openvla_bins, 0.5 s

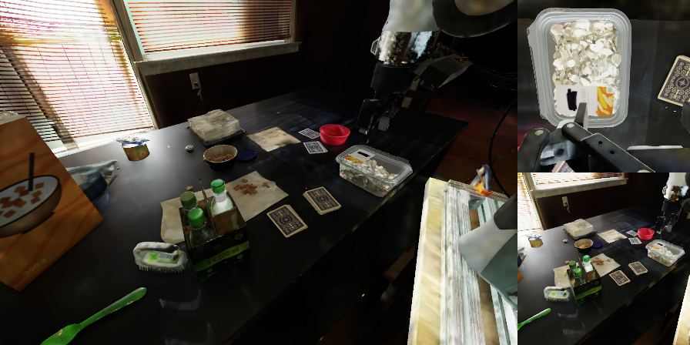R 286 -92 500, 6 78 62, -79 42 -45, 88. Camera 412, -4 -80 -60

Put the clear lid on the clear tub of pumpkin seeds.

done
